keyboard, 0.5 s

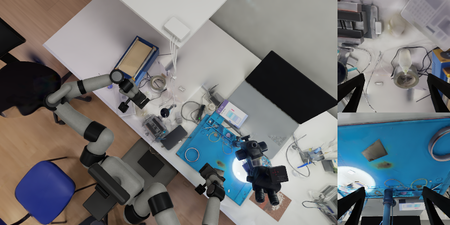R 234 1274 -54, 21 95 24, -74 0 67, 79. L -165 1217 339, 9 100 3, -74 4 68, 89. Camera 1433, 0 98 21, 100 0 0

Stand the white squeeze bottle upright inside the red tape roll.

L> a25 f13 s7 k2 q1 j4 x1
